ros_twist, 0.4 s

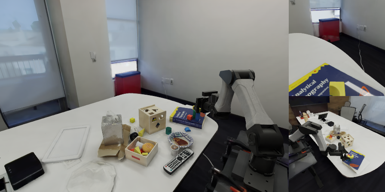R 375 -432 140, 80 -59 -12, -60 -80 -1, 67. Camera 42 539 602, 61 -71 -36, -76 -65 -2

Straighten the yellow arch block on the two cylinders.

twist: {linear: {x: 0.000, y: 0.001, z: -0.022}, angular: {x: 0.00, y: 0.00, z: 0.00}}
gripper: {position: 0.066}
